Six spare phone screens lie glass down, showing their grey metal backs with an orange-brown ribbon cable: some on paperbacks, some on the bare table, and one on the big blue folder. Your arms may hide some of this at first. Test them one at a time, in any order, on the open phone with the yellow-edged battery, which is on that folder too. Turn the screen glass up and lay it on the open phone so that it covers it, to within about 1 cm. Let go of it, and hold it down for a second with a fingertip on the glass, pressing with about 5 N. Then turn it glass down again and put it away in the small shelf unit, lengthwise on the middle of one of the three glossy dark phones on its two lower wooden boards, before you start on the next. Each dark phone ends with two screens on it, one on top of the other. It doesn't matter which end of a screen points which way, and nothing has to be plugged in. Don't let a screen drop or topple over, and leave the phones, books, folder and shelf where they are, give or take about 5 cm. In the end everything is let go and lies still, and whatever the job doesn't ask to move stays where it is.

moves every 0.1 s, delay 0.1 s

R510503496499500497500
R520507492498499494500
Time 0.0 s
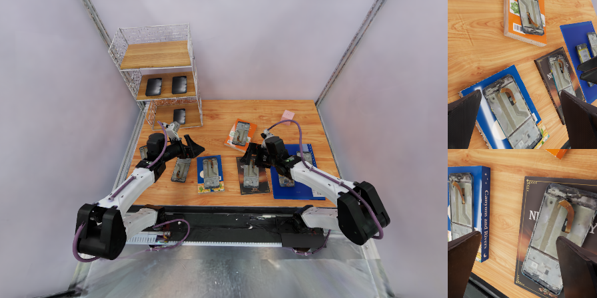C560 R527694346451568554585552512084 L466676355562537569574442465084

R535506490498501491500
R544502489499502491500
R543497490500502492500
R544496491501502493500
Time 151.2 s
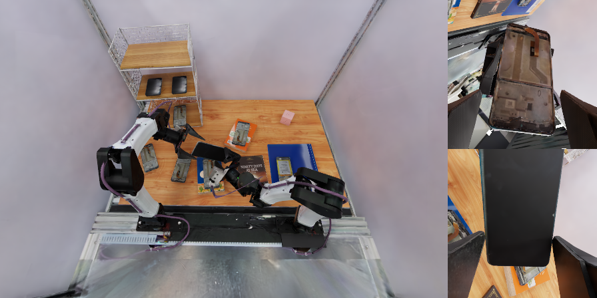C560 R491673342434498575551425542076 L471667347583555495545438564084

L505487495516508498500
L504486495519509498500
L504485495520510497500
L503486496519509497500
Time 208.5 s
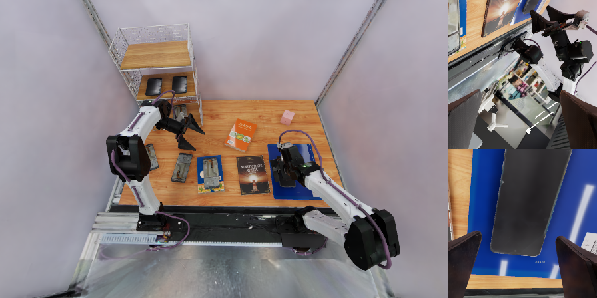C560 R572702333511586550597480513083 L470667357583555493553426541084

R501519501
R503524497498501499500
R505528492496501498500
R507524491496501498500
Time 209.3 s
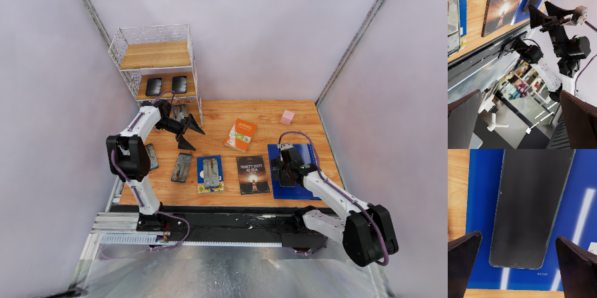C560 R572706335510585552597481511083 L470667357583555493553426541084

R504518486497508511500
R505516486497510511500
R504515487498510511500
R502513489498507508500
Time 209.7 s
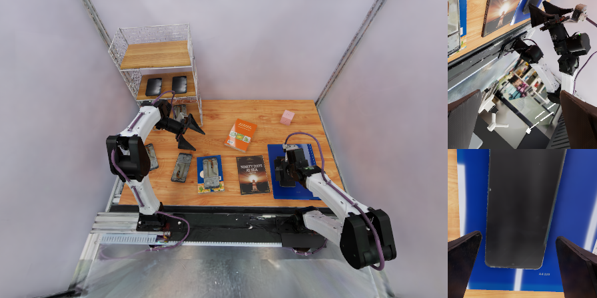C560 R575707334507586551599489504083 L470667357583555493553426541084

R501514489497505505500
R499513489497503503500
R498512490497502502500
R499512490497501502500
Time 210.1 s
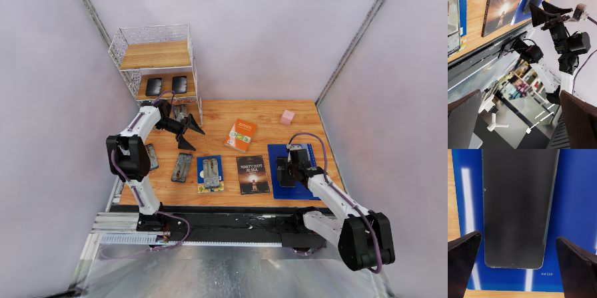C560 R576708334506586551600494499083 L470667357583555493553426541084

R499512490497501502500
R499510491497501501500
R500506495
hold
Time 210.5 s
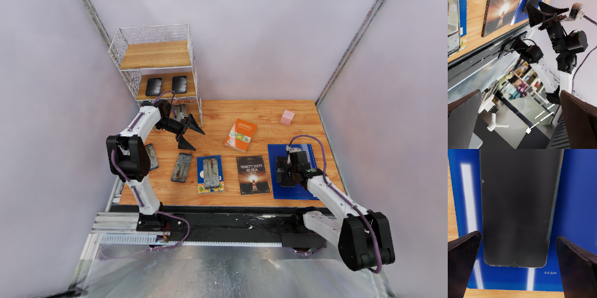C560 R576711331505587549600495498083 L470667357583555493553426541084

hold
hold
hold
hold
R500500500500500500478
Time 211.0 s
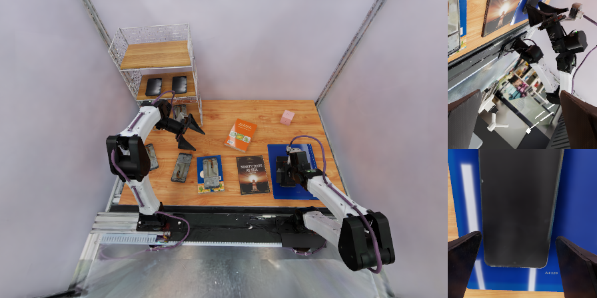C560 R576711331505587549600495497083 L470667357583555493553426541084

R500500500500500500478
R500500500500500500483
R500500500500500500486
R500500500500500500486
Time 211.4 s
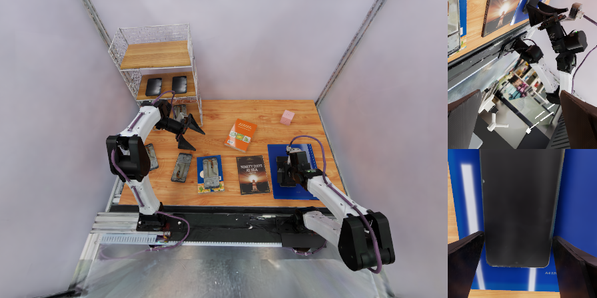C560 R576711331505587549600495497076 L470667357583555493553426541084

R500500500500500500486
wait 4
R500492499499500500490 L498501501498497500500
R500484497498500499490 L496503501495494499500
R501470497 L489508498490489499500
R501456499 L483512493486485498500
R497447507504499498490 L480511488484484498500
R493445510507497496490 L479507486485483498500
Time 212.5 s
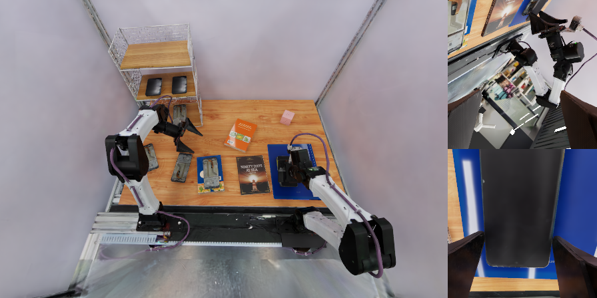C560 R575704330505588548600495498076 L466672356584555495548431554084

R484460509511494494490 L490498486490488499500
R478472509514492493490 L499494486493493500500
R472478512519490492490 L513486489498500501500
R470478516522490493490 L522482489502504502500
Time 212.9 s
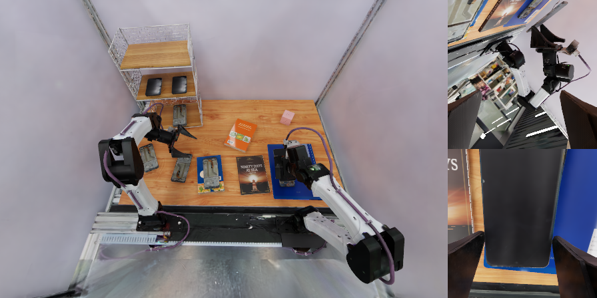C560 R569695332503583555600493506076 L461674353584554499541438567084

R468478520525490493490 L525483489503506502500
R466476523526491494490 L522483491505506502500
R478478521522496496490 L512486496505504501500
R476477521522495497490 L506489499505502501500
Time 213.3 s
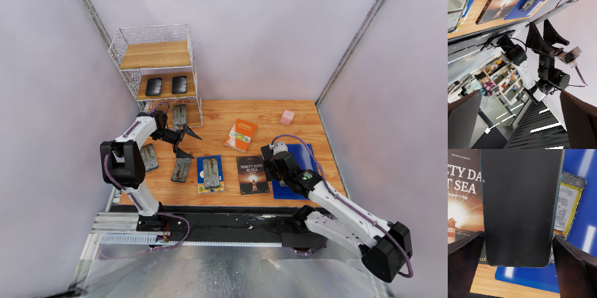C560 R557691334496573568596485522076 L467671350584554495544439566084

R474476520523494496490 L503491499504501501500
R478480517519494496490 L503493498503501501500
R471478516520491496490 L503493498503501501500
R470476517522491496490 L503493498503501501500
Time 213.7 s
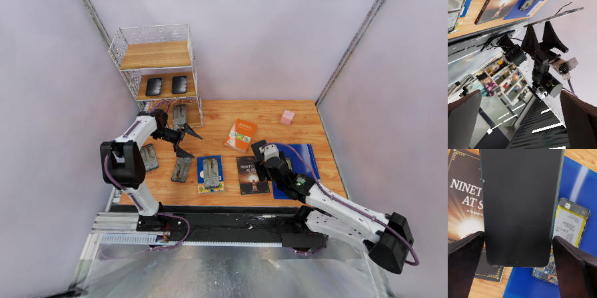C560 R547688337488560579593478531076 L468670350584554495544438564084

R476478515519494496490 L503493498503501501500
R469476513520491496490 L502494499
R468473515522491496490 L501497500
R474476513520493497490
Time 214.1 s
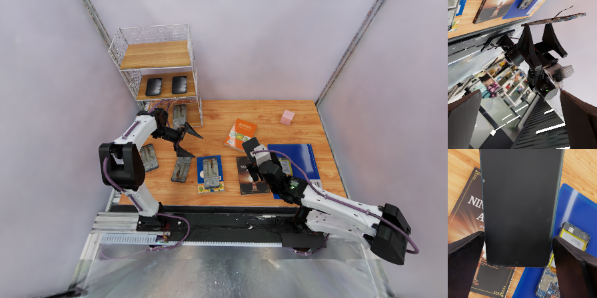C560 R538685338480549585588471538076 L469668350584554496545436562084

R469475512521491497490 L499503500
R467472512523490498490 L499504500
R459469511525488498490 L499503500
R454469509527486497490 L499503500
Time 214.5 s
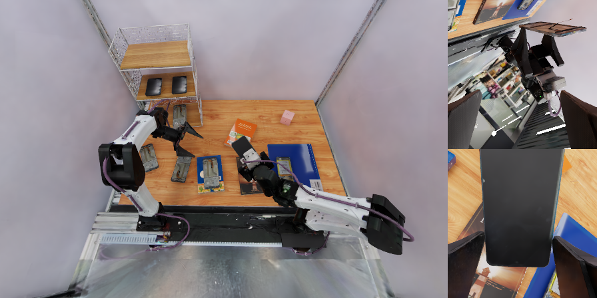C560 R529683340471539588582462543076 L469668350583555496545436562084

R454466509528486498490 L500502500
R455464509528486499490 L500502500
R455463508528485499490 L500502500
R453463506528484500490
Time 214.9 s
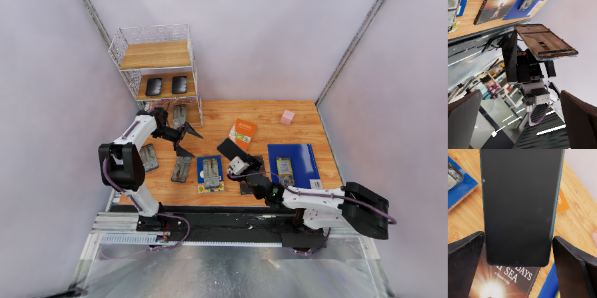C560 R514680341457523588569445548076 L469668350583555496546436562084

R454465503526483500490
R457466501524484500490
R462465501522486502490
R471465501517490504490
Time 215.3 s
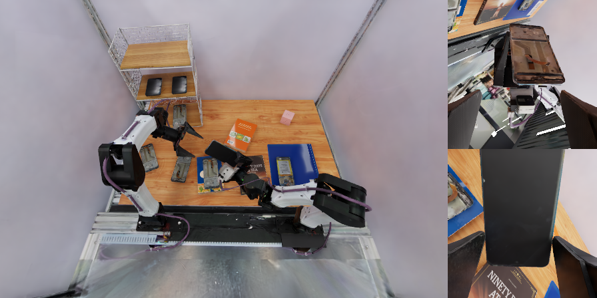C560 R503679341445511583557432546076 L469668350583555496546436562084

R474469502514491505490
R475470502512493505490
R474473503511493505490
R476476504510494504490
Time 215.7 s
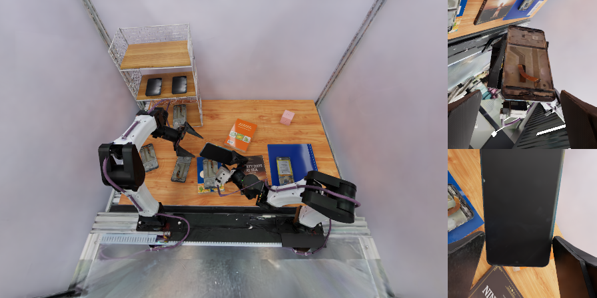C560 R499678341439505579552427544076 L469668350583555496546436562084

R477476503509494505490
R481475503508496506490
R482476504507497506490
R483479505507498505490
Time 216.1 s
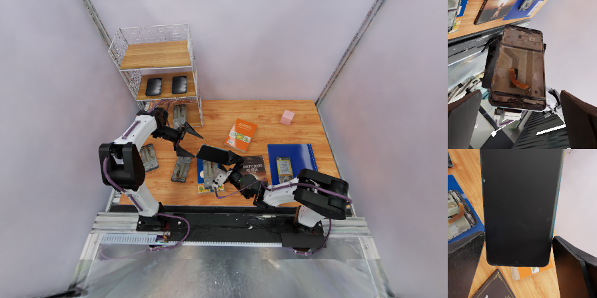C560 R495678341436504577548424544076 L469668350583555496546436562084

R484480505506498505490
R486480504506498505490
R488479504505498506490
R489477504505498507490
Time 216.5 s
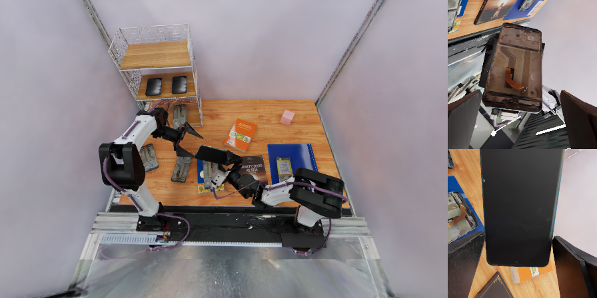C560 R494679341436504576547423543076 L469668350583555496546436562084

R489477504505499507490
R490478504505499506490
R490478504505499506490
R492480504504499506490
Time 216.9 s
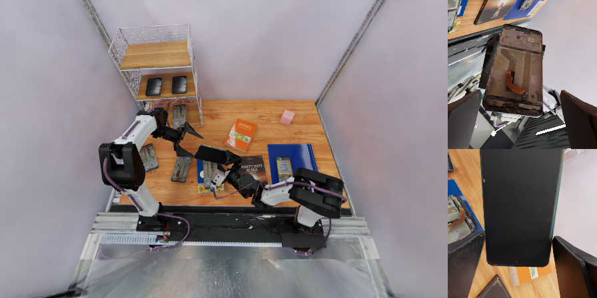C560 R493677342435502576547423543076 L469668350583555496546436562084

R495486503503500504490
R499494502
R500500501
R501503501
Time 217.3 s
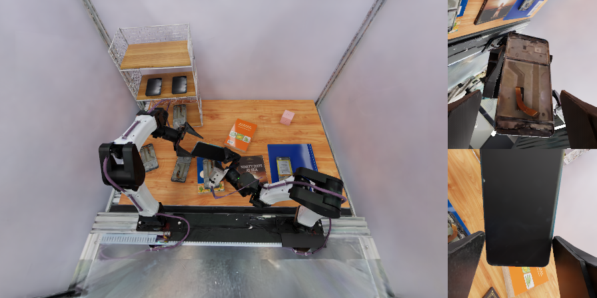C560 R491672342434496575551424540076 L469668350583555496546436562084

R501503500
R501502500
hold
hold
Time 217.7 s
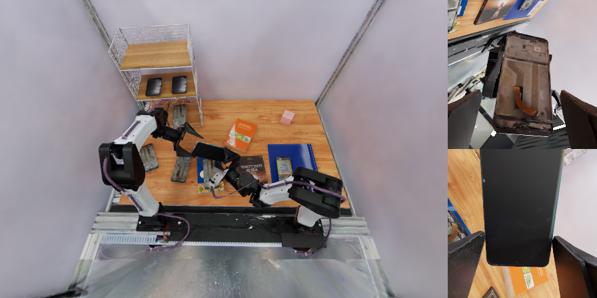C560 R491673342434496575551424540076 L469668350583555496546436562084

L501499497
L501498495
L503495491499500499500
L504492488
L506488487
L506485486502500498500
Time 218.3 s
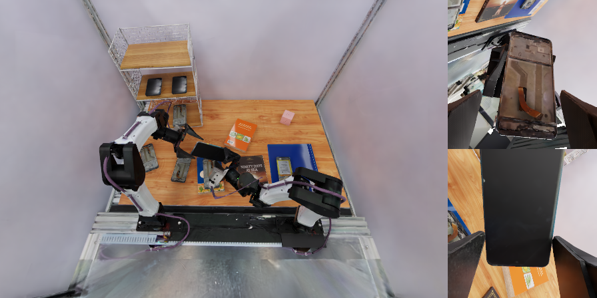C560 R491673342434496575551424540076 L469670349583555494546439564084

L506482490503500498500
L506483493503500498500
L506484497505501498500
L506484498506502497500
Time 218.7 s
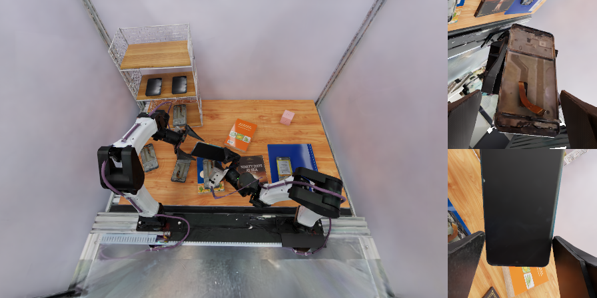C560 R491673342434496575551424540076 L471668346583555493546439565084

L505483498511505497500
L505481498516507496500
L504480498519509496500
L504480497521509496500
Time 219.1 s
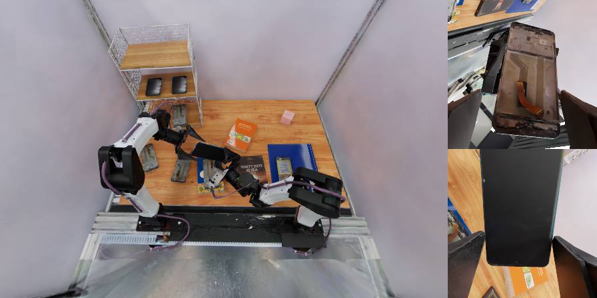C560 R491673342434497575550424540076 L471668346583555493547438563084

L503481498519508496500
L502482498518507496500
L502483499515506496500
L502483500513504496500
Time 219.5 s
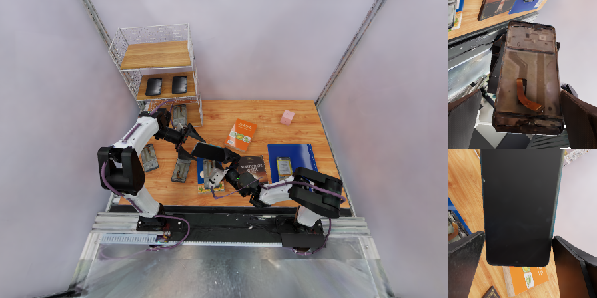C560 R491673342434497575550424541076 L472667345583555493550431552084

L502483500511503496500
L502483500509503496500
L503483500509502497500
L503482500509502497500
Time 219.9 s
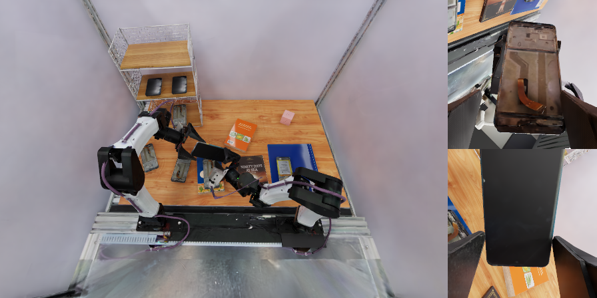C560 R491673342434497575550424541076 L472667345583555493551429549084

L503484500507502497500
L502488500505501497500
L502493499503501498500
L501499498
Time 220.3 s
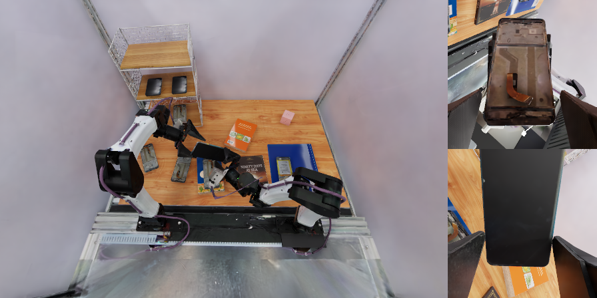C560 R491673342434497575550424540076 L472663346584554496550425543084

L500502499
L500503500
L500503500
L500503500
L500503500
L500503500
L500502500
L500502500
L500502500
L499502500
L499502500
L499502500
L499502500
L499502500
L499502500
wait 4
L499503499499500500478
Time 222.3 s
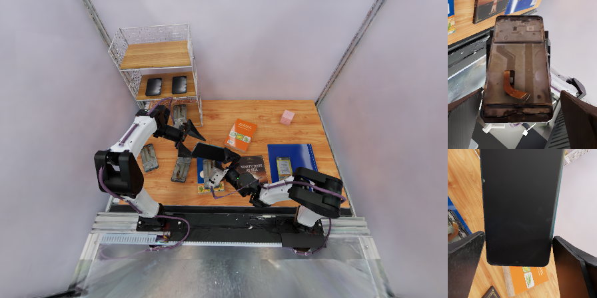C560 R491673342434497575550424541076 L473662345585553496550424542084

L498504499499500500478
L498503499499500500483
L499502499499500500486
L499502499500500500486
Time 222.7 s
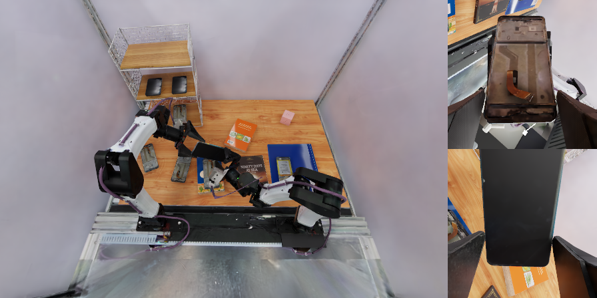C560 R491673342435497576551424540076 L472662345585553496550424542076

L499502499500500500486
L499502499
hold
hold
hold
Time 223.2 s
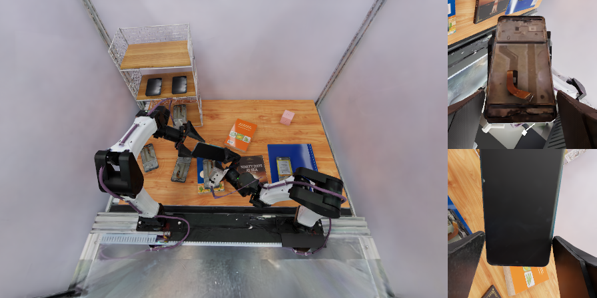C560 R491673342435497576550424541076 L472663345585553496549424543076

R500499500500499501514
R500499500500499501509
R500499500500500501508
R500500499
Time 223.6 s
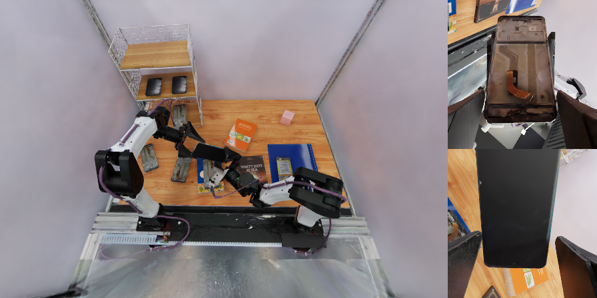C560 R491673342434497575551424541083 L472663345585553495549425543076

R504501496500501499500 L499498502
R508502495499502498500 L499498502
R510505487499501497500 L496500508502500501490
R511507481498500496500 L493501514503499502490
R510503484497494498500 L488500520509498506490
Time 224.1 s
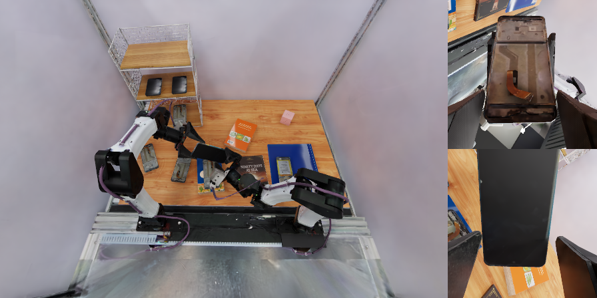C560 R492673340434497575550424541083 L472663344585553495550425544076

R507498490496489501500 L484498523514497509490
R504494502496482504500 L480493520518495512490
R501493509495476505500 L478489517522494514490
R500492511496472505500 L476484514525494516490
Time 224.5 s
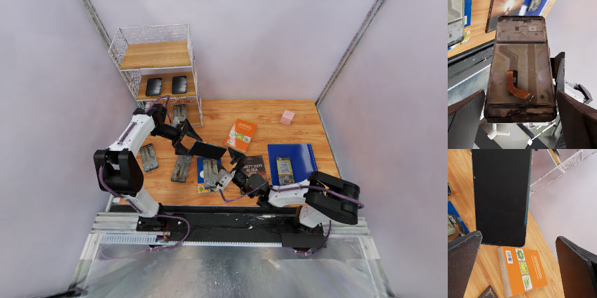C560 R495667339428492569551427545083 L468665348580560501555427540076

R498490506497467505500 L475479513527494517490
R501489500497464505500 L474479514528494517490
R504488497498462504500 L473481517527493517490
R510486500498467504500 L474481519526493516490
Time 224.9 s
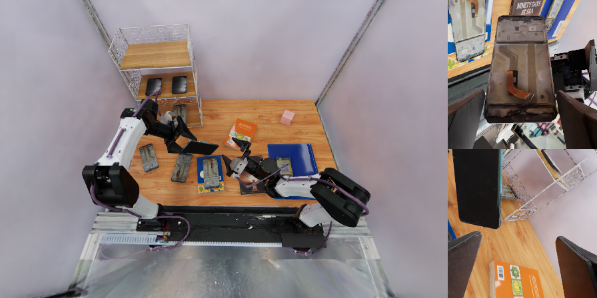C560 R500663347416487553545430556083 L461660349569570517565429529076

R514484503499472503500 L476481520525494515490
R513485506499477503500 L479482520523494513490
R511493509498484501500 L477480521525494514490
R508502511497490499500 L474477522528493515490
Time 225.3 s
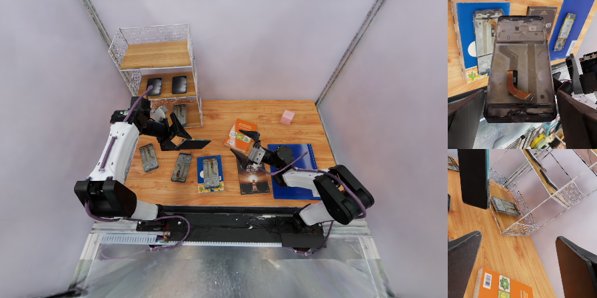C560 R509657352408482535537431562083 L455657350559575532573434520076

R502507507495494498500 L471473523530493517490
R498507504495496499500 L470472523531492518490
R496507503495497499500 L470474523530492518490
R496507504495498499500 L469476524529491518490
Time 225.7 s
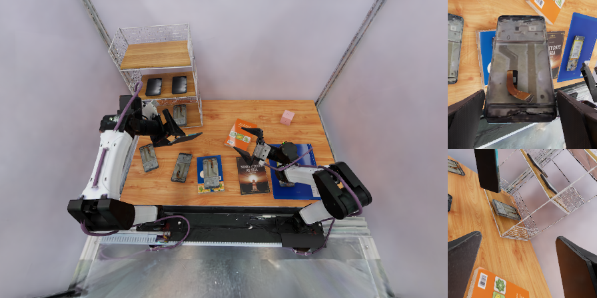C560 R511656353406482529533430563083 L448651352546573551581442510076

R496508505495499499500 L468474525529491518490
R497509506494499499500 L468471526531491518490
R497508506495500499500 L468468526532491518490
R498507504496500499500 L467466526532490519490
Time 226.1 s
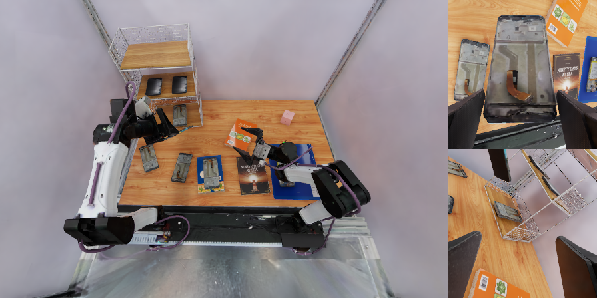C560 R510656353406482528533431565083 L441647354532567567588454505076

R499505502497500499500 L467462526533490519490
R500504501 L466460526533490519490
R500503501 L466458525534489518490
R500502501 L466455525534489518490
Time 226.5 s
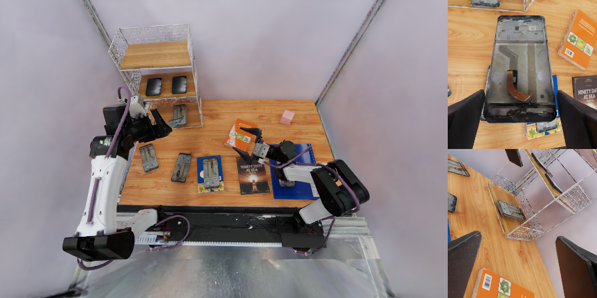C560 R510658354406483528532432566083 L434643356518555581595468501076

L467452524535489518490
L467449523536490519490
L467448521536489519490
L467445519536489519490
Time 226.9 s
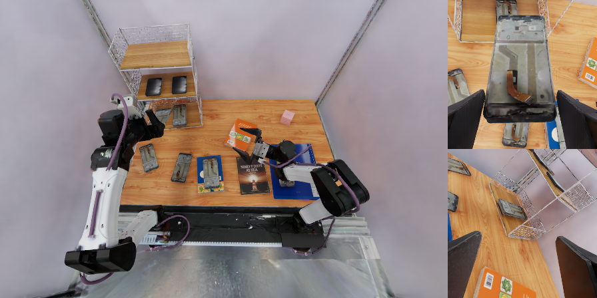C560 R510658354406484528532433567083 L427638358505539592598483502076

L469445519536489517490
L470446518535489515490
L474454527530491511490
L477460535525492508490
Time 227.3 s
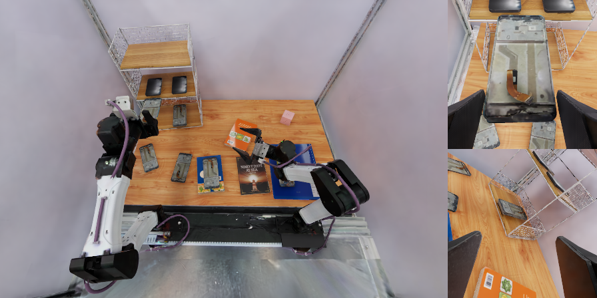C560 R510658354406484528532433567083 L421634361496521598600495505076

L482466545520494505490
L485472550516495504490
L488477546513496502490
L489474546513497502490
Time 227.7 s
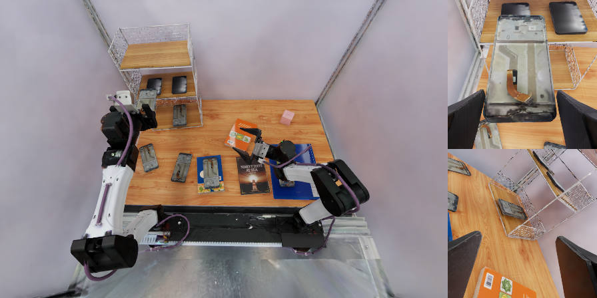C560 R510658354406484528532433567083 L416635373492514599600500508076

L490463545516497502490
L490452542519497502490
L491455542518497502490
L491461537516497502490
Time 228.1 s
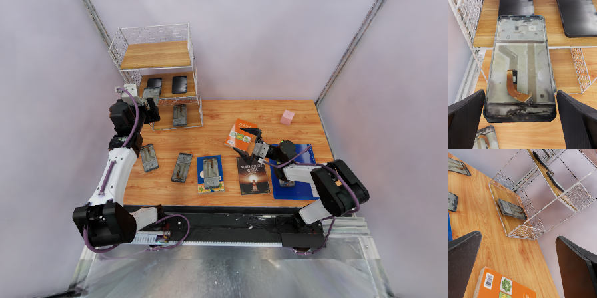C560 R510658354406484528532433567083 L414639385492517598600501508076

L492462534515497501490
L492463530515497501490
L492462525515497501490
L493461522515497501490
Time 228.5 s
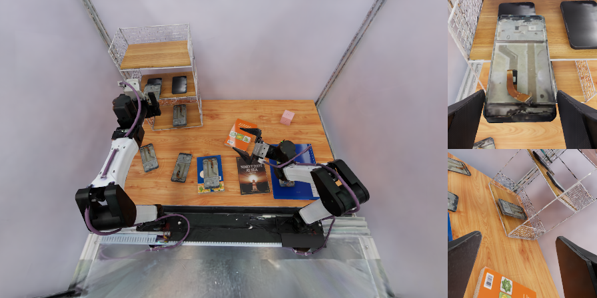C560 R510658354406484528532433567083 L413641392492518598600501508076

L493461519515497501490
L494461518515497501490
L494463518514497501490
L494463518514497501490
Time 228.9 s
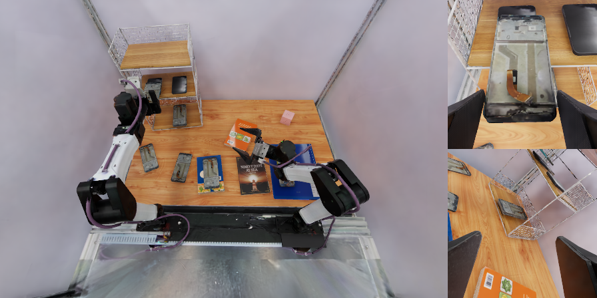C560 R510658354406484528532433567083 L413642396492518598600501508076

L494463518514497501490
L494463515514497501490
L494462513514497501490
L494461511515497501490
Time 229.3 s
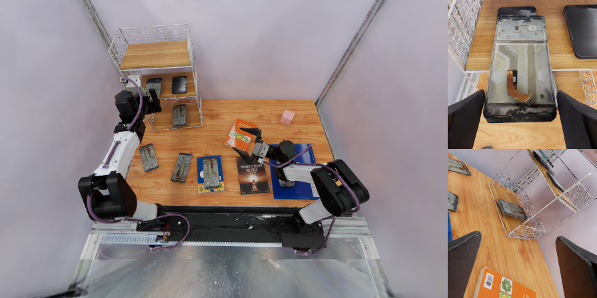C560 R510658354406484528532433567083 L413642399492519598600501508076

L495461510515497501490
L495462510514497501490
L495462509514497501490
L495464509513497501490
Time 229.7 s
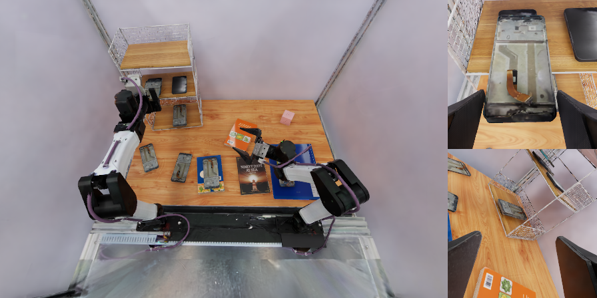C560 R510658354406484528532433567083 L412642399491518598600501509076

L497471507512498501490
L498480505509499500490
L500489503505499500490
L501496501
